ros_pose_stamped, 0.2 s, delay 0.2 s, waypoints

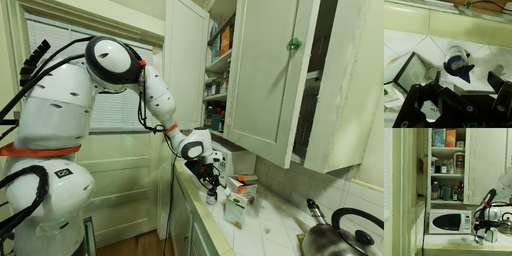R 563 -100 99, 27 -7 -96, 26 97 1, 88. Camera 59 -418 496, 71 69 -13, 70 -71 7
pose: {position: {x: 0.5627, y: -0.0995, z: 0.0987}, orientation: {x: 0.129, y: 0.982, z: -0.015, w: 0.138}}
gripper: {position: 0.0884}

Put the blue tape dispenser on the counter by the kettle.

pose: {position: {x: 0.5631, y: -0.1025, z: 0.0627}, orientation: {x: 0.158, y: 0.978, z: -0.020, w: 0.137}}
